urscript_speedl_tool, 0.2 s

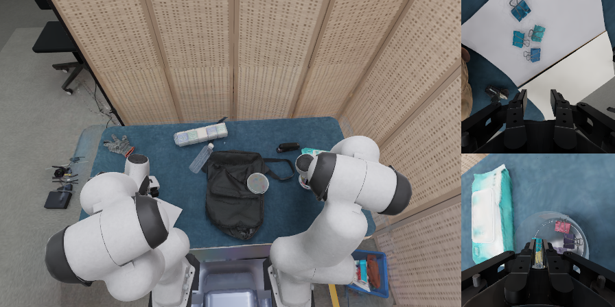R 406 1098 528, 37 89 28, -23 38 -90, 10. L -425 1053 319, -27 90 -33, 53 -14 -83, 34. Camera 1160, 0 86 51, 100 0 0

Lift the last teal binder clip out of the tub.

speedl(in_tool([-0.002, 0.000, 0.038, 0.00, 0.00, 0.00]), a=5) # right
rq_move(225) # right
speedl(in_tool([0.000, 0.000, 0.000, 0.01, 0.00, 0.00]), a=5) # left
rq_move(154) # left
